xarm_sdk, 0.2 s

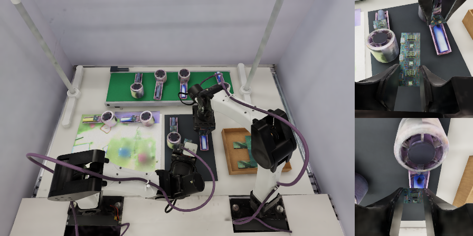R 300 -104 68, 16 -2 -99, 4 -100 3, 27. L 184 -30 91, 94 -19 -29, -20 -98 -1, 28. Camera -113 9 851, 52 0 -86, 2 -100 2
right.set_servo_cartesian([300.5, -104.0, 67.8, 178.2, -9.3, 2.4])
right.set_gripper_position(268)
left.set_servo_cartesian([183.6, -29.6, 91.0, -177.3, -73.2, -14.1])
left.set_gripper_position(274)

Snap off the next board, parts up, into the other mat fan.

right.set_servo_cartesian([303.5, -107.2, 77.3, 179.1, -10.6, 3.3])
right.set_gripper_position(0)
left.set_servo_cartesian([183.6, -29.6, 91.0, -177.0, -73.2, -14.4])
left.set_gripper_position(0)
